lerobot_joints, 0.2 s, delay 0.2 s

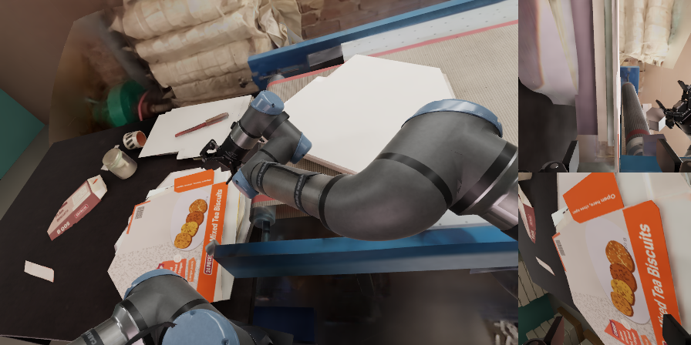R joints -31 -161 -42 -28 130 73, 461 549 247, -31 74 -59, -13 -65 -75, 88. L joints 67 -148 -139 -69 65 88, 83 540 95, 100 5 -8, 8 0 100, 71. Camera -7 5 899, 53 44 -73, 26 -90 -35
{"right_j1.pos": -30.7, "right_j2.pos": -161.4, "right_j3.pos": -42.0, "right_j4.pos": -27.6, "right_j5.pos": 130.5, "right_j6.pos": 72.8, "right_grip.pos": 100, "left_j1.pos": 67.3, "left_j2.pos": -147.7, "left_j3.pos": -138.9, "left_j4.pos": -68.7, "left_j5.pos": 64.6, "left_j6.pos": 87.9, "left_grip.pos": 81}

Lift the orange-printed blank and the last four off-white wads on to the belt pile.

{"right_j1.pos": -30.7, "right_j2.pos": -161.3, "right_j3.pos": -42.1, "right_j4.pos": -27.5, "right_j5.pos": 130.5, "right_j6.pos": 72.8, "right_grip.pos": 100, "left_j1.pos": 69.6, "left_j2.pos": -149.5, "left_j3.pos": -144.1, "left_j4.pos": -57.7, "left_j5.pos": 63.1, "left_j6.pos": 85.6, "left_grip.pos": 82}
